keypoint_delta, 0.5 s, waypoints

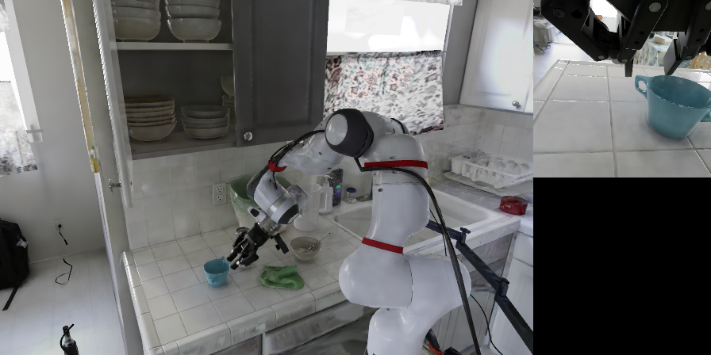R -119 688 1047, -68 72 -16, -37 -15 92, 40. Camera 995, 0 34 94, 100 0 0

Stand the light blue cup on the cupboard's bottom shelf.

R460546494497502510503503503
